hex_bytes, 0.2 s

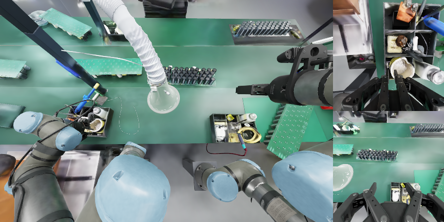R 318 358 214, -1 87 50, 100 0 2, 88. L -466 670 104, 0 100 7, 5 -7 100, 19. Camera 789, 1 94 33, 100 -1 0

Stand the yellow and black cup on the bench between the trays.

8008008008008008000007FC7F98D1800800800C8F
